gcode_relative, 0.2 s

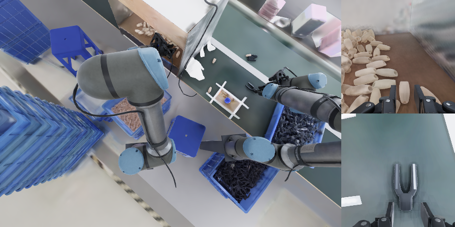R 368 -523 33, 28 20 -94, 58 -81 0, 42. L 655 47 119, 48 -76 -44, -85 -53 0, 29. Camera 70 153 854, 21 -7 -98, -9 -99 5

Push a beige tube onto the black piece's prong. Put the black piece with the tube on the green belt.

T1 G91 G1 X2.1 Y1.6 Z-8.5 A0.0 B0.0 C-0.2 S41.7
T2 G91 G1 X5.8 Y-9.6 Z-7.5 A0.0 B0.0 C0.0 S29.5
